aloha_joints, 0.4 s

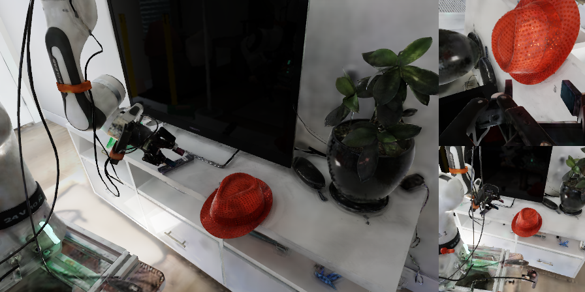R joints -11 19 14 -152 -100 122 80, 390 -132 175, 25 -77 -59, -17 57 -81, 56. Camera -173 -640 685, 72 44 -54, 48 -88 -8
[-0.190, 0.332, 0.249, -2.648, -1.741, 2.121, 1.399, 0.65]

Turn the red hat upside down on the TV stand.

[-0.057, 0.729, 0.201, -2.497, -1.866, 1.770, 1.665, 0.64]
